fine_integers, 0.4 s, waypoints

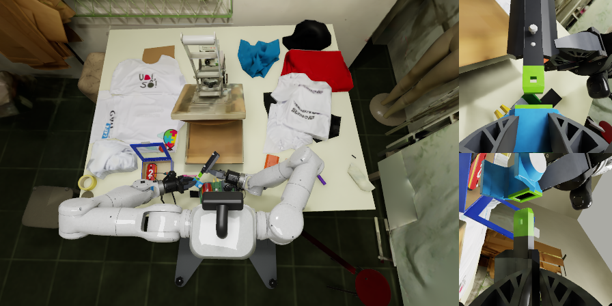R 271 88 208, 25 97 6, -35 3 94, 6. L 219 172 180, 30 -85 -43, -63 -52 58, 30. Camera -15 -31 1343, 32 2 -95, 2 -100 -1
27054,8849,20751,-953,18986,19235,587,21875,17211,17970,20254,-5478,7594,2964

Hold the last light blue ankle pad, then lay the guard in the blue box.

26552,9143,20460,-758,18923,19220,0,21878,17211,17972,20247,-5488,7597,0
